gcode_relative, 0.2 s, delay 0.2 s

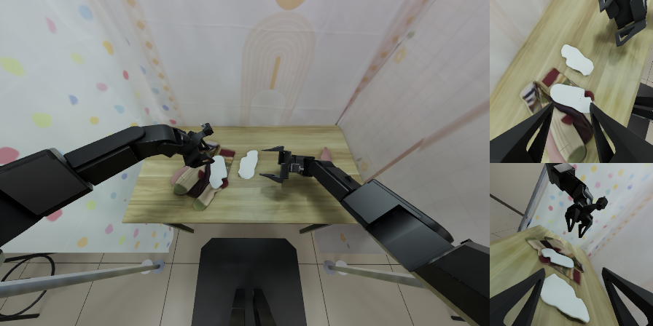R 513 -45 125, 5 100 6, 81 -8 59, 87. L 527 156 155, 23 -53 -81, -92 -40 0, 57. Base. Camera 220 23 629, 50 0 -87, 1 -100 0

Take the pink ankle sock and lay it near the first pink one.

T1 G91 G1 X0.0 Y0.0 Z0.0 A0.0 B0.0 C0.0 S88.1
T2 G91 G1 X0.2 Y23.2 Z-8.1 A1.2 B0.7 C4.6 S75.7
